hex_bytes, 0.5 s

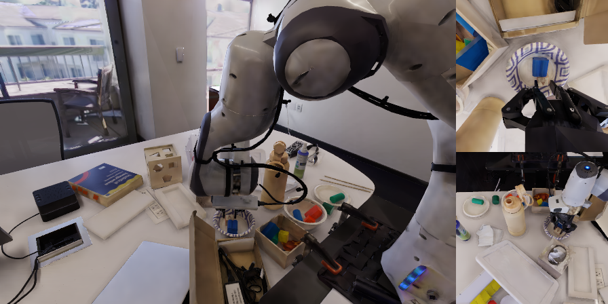R 30 599 654, 0 99 15, -100 -1 1, 36. Camera 641, 2 46 89, 100 -4 0

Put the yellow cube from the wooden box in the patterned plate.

8425D165C8528C19B091B
